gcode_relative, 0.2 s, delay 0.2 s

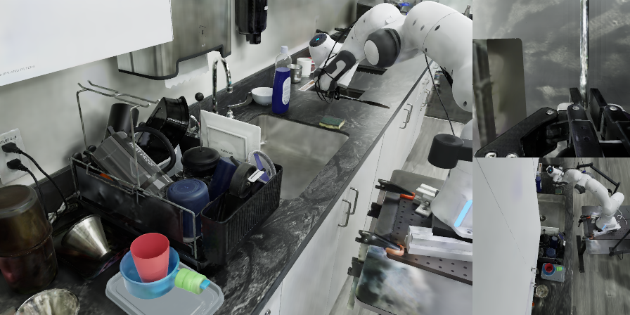R 481 -715 193, -18 -59 -79, 12 78 -61, 9. Camera 159 918 776, 39 -78 -49, -89 -45 1

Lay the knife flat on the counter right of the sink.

G91 G1 X-0.6 Y0.0 Z-6.6 A0.0 B0.0 C0.0 S0.0
